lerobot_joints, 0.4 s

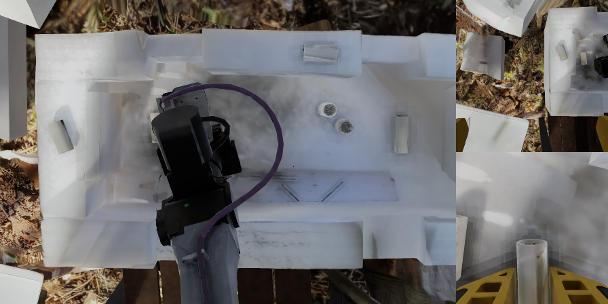R joints 16 119 57 -9 1 1, 383 -43 17, 33 8 -94, 24 -97 0, 20. L joints 14 77 98 -83 5 12, 275 200 389, 48 2 -88, 1 -100 -1, 93. Camera 442 -113 869, -10 3 -99, 0 -100 -3
{"right_j1.pos": 15.7, "right_j2.pos": 118.8, "right_j3.pos": 57.1, "right_j4.pos": -8.5, "right_j5.pos": 1.0, "right_j6.pos": 1.5, "right_grip.pos": 21, "left_j1.pos": 13.7, "left_j2.pos": 77.3, "left_j3.pos": 98.5, "left_j4.pos": -83.1, "left_j5.pos": 5.4, "left_j6.pos": 11.8, "left_grip.pos": 100}

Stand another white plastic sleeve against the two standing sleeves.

{"right_j1.pos": 17.4, "right_j2.pos": 118.2, "right_j3.pos": 58.3, "right_j4.pos": -10.9, "right_j5.pos": 5.2, "right_j6.pos": 13.9, "right_grip.pos": 9, "left_j1.pos": 13.7, "left_j2.pos": 77.3, "left_j3.pos": 98.5, "left_j4.pos": -83.1, "left_j5.pos": 5.4, "left_j6.pos": 11.8, "left_grip.pos": 100}
